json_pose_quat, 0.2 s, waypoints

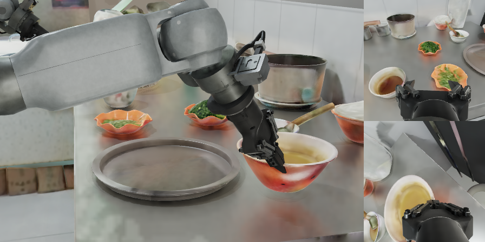R 626 -336 94, 59 15 -79, -49 -71 -50, 3. L 295 337 168, 78 -21 -59, -26 -97 0, 89. Camera 287 -1006 413, 21 93 -30, 97 -22 1
{"right": {"position": [0.626, -0.336, 0.094], "rotation": [0.182, -0.886, 0.332, -0.267], "gripper": 0.003}, "left": {"position": [0.295, 0.337, 0.168], "rotation": [0.060, 0.884, -0.115, 0.449], "gripper": 0.089}}

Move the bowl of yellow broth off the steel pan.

{"right": {"position": [0.642, -0.344, 0.081], "rotation": [0.181, -0.877, 0.355, -0.269], "gripper": 0.000}}
